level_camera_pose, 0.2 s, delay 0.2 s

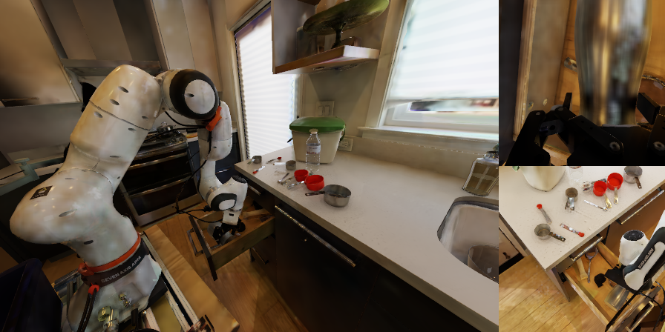R -180 639 562, -33 94 -5, 69 27 67, 86. Camera 379, -4 40 91, 100 9 0
R455660391467594495569527567086

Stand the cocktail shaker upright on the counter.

R456661391468595496569526567086
